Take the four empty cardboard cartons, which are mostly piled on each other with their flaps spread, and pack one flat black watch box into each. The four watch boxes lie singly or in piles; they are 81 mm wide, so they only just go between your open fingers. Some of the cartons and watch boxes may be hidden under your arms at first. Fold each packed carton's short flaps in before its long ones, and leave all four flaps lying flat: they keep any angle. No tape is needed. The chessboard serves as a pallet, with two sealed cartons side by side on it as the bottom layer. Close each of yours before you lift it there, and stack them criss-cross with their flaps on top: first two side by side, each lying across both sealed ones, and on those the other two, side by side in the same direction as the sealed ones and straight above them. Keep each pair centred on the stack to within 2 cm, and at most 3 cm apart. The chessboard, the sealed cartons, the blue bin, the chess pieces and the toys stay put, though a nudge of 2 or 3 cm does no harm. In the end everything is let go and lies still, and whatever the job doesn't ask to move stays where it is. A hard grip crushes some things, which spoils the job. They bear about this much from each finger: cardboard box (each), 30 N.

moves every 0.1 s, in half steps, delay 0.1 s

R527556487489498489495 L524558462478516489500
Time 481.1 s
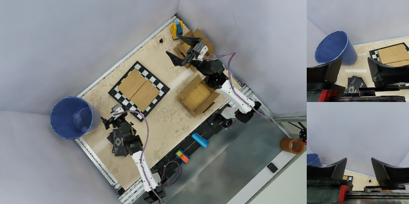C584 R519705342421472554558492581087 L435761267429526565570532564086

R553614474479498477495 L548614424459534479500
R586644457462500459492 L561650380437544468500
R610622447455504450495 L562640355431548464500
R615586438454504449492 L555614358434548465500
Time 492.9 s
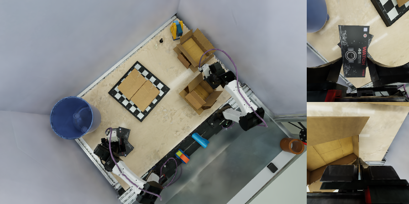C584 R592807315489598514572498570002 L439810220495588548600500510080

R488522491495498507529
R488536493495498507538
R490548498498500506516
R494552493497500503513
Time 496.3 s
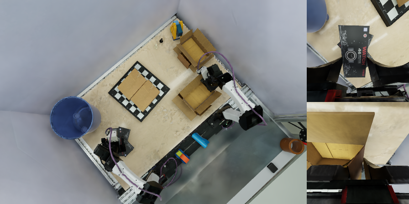C584 R591815312487599510571502570029 L439810220495588548600500510080

hold
R500500500500500500492
R500500500500500500492
R500500500500500500484
R500500500500502500486
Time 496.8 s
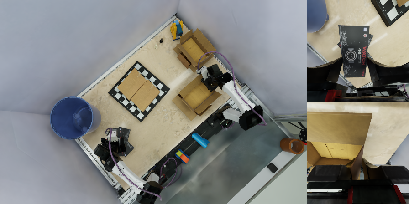C584 R591815312487599510571502570020 L439810220495588548600500510080

R500500500500500500488
R500500500500502500492
R500500500500502500494
hold
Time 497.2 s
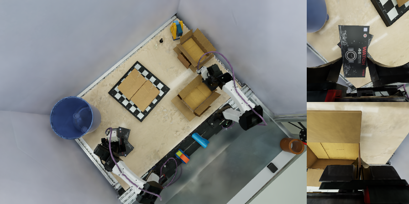C584 R591815312488599510571502570003 L439810220495588548600500510080

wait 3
R501496496
R503494493496500499499
R505486487
R509478482493500497499
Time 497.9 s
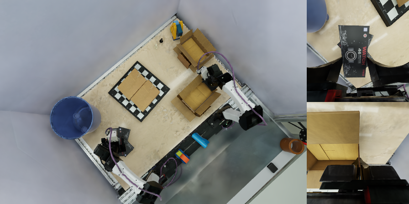C584 R591815312488599510571502570002 L439810220495588548600500510080

R510456480493500497499
R509436484493500497499
R503418493
R501414492
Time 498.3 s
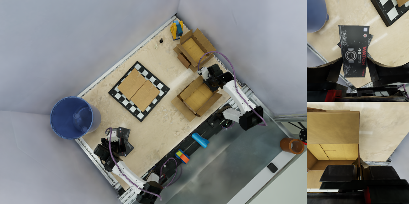C584 R592811310489599507571503570002 L439810220495588548600500510080

R498420499502500501499
R494424510505500504499
R494446509505500504499
R499466504
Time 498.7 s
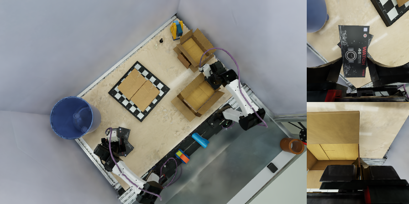C584 R591800312488599510571502570002 L439810220495588548600500510080

R500484496
R500488494
R499488497
R498488499
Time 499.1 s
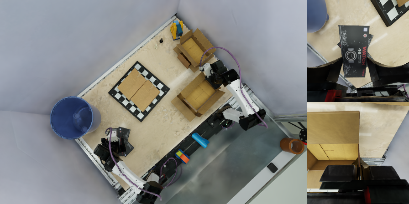C584 R591798312488599510571502570002 L439810220495588548600500510080

R497488501
R497492501
hold
hold
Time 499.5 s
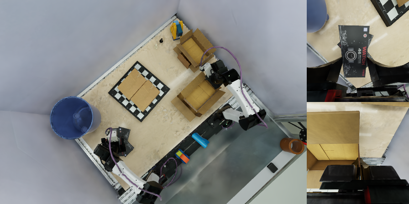C584 R591797312487599510571502570002 L439810220495588548600500510080

hold
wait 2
R452500481502478501499
R404500460504458501499
R366502438505422504499
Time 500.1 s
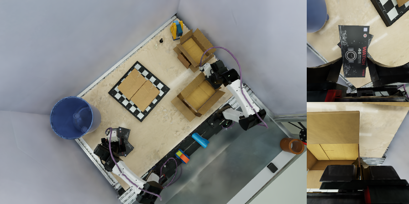C584 R588797311487599509568503574002 L439810220495588548600500510080

R356506434506402507499
R363514439508396507499
R363520443507390509499
R363526439507386509499
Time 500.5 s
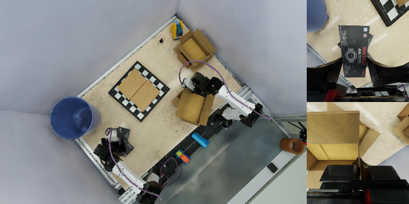C584 R567798298484599501524503597002 L439810220495588548600500510080

R364530437506384511499
R366532436504386510499
R367534434505388509499
R367536434503404508499
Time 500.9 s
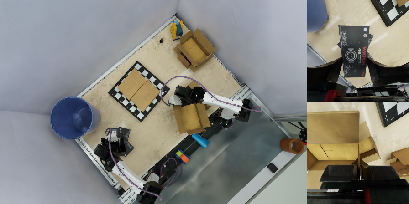C584 R549803286486599491468504595002 L439810220495588548600500510080

R370538431504420506499
R370542427503456503499
R368542421504484501499
R357548417
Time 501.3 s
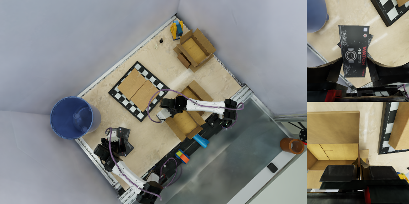C584 R529810275491599487435504576002 L439810220495588548600500510080

R350552418504504506499
R371564435503504510499
R395572450503502510499
R445566476502502505499
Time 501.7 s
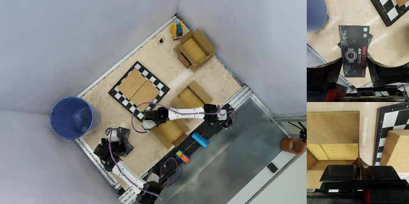C584 R507820261490598486433504574002 L439810220495588548600500510080

R471554493504502506499
R491538501504502506499
R499532502503502503499
R506524502
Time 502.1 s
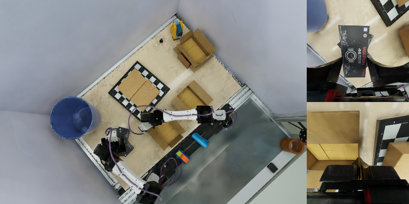C584 R503828259490598486432504574002 L439810220495588548600500510080

R504514501504502500499
R506510502
R507506503
R518502503505502493533
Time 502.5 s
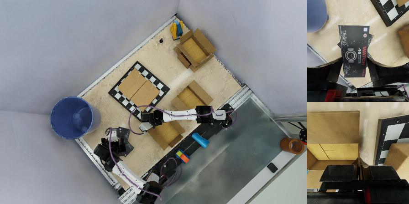C584 R503830259490598486432504574002 L439810220495588548600500510080

R529500503504502489533
R539458505504500484540 L494502498499492502490
R545416507504498484516 L488502497497484501490
R537378515500502494511 L538488513503464503490
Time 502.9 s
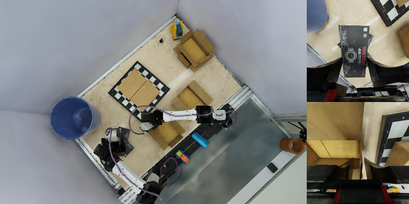C584 R506828260494599486433506574041 L439810221495588548599500510080

R537362521497506503500 L588474527506446507490
R543380532487526516500 L637458535513434512490
R545394539479544530500 L645434541520424519490
R563422532470562531492 L624432535524418520490
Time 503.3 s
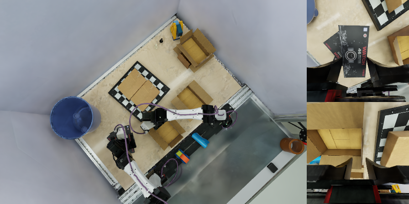C584 R509813261492598483436507576047 L457809225488587547597501523080

R570446513467572530492 L611444525523416518490
R578464488462578526484 L598460520522418515490
R583472475458582524487 L588468516519418516490
R595474473458584524484 L591468519523420518490
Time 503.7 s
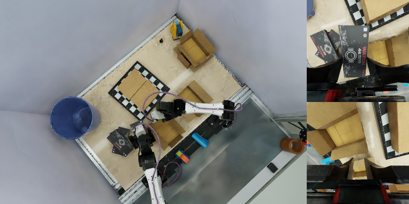C584 R525805265476594476463514592034 L483801232473581551590503543080

R602472476458588524484 L597460528527424519490
R601480480466576521484 L604456542529436520490
R597488483473564515487 L605458549530448516490
R566494490485538511490 L576468541523466513490
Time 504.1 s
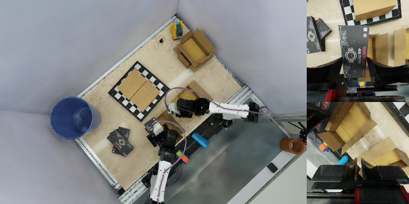C584 R545802262459587473498528596012 L508801237461579548580504559080

R545502494495516507492 L549476533515482510490
R520504499499506504500 L507474520513488510490
R513512501 L481470514512488513490
R510514502 L472470510512488513490
